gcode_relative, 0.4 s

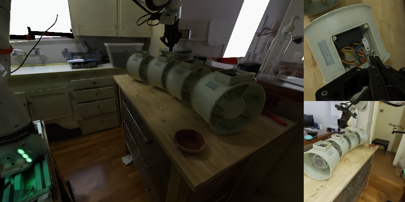R 755 -69 267, 40 27 -88, 88 -39 28, 5. Camera 141 -597 321, 60 66 -45, 75 -66 3

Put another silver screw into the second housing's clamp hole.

G91 G1 X-1.3 Y-1.1 Z3.9 A6.2 B4.9 C-10.2 S0.2
